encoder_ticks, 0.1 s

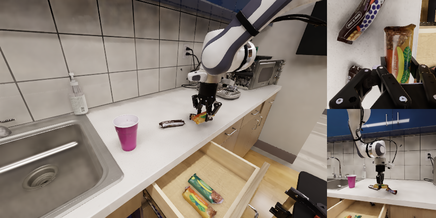R joints -17 19 4 -120 -2 140 -100, 569 -133 253, 1 -1 -100, -100 6 -1, 42. Camera 302 370 541, 66 -62 -42, -68 -74 2
1860,2262,2088,677,2022,3641,906,42

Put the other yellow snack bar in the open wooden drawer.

1858,2248,2093,669,2032,3623,901,1
